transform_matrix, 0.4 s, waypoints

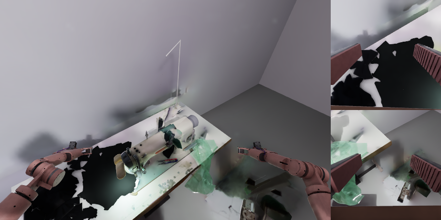R 571 -441 155, 72 3 -69, 0 -100 -4, 81. L 566 451 155, 72 1 -69, 2 -100 1, 81. Base. Camera 55 -2 889, 75 0 -66, 1 -100 0
right matrix: 0.691 0.004 0.723 0.571 -0.024 -0.999 0.028 -0.441 0.723 -0.037 -0.690 0.155; gripper: 0.081
left matrix: 0.690 0.024 0.724 0.566 0.023 -1.000 0.011 0.451 0.724 0.009 -0.690 0.155; gripper: 0.081
base: 0.000 0.000 0.000

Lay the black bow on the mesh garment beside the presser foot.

right matrix: 0.691 0.004 0.723 0.571 -0.023 -0.999 0.028 -0.441 0.723 -0.036 -0.690 0.155
base: 0.019 0.005 -0.030
